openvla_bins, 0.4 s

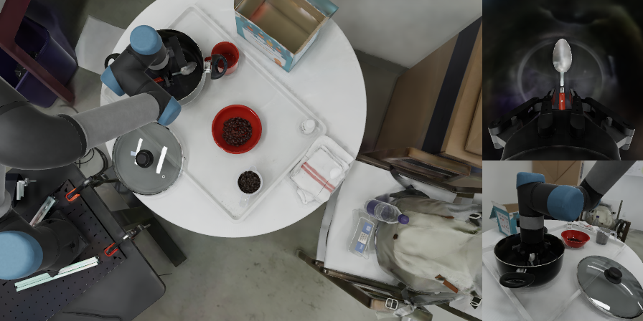R -249 -288 1257, 0 9 100, 35 93 -9, 30. Camera 1260, 0 -9 -100

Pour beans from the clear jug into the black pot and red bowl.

128 125 93 128 128 127 106
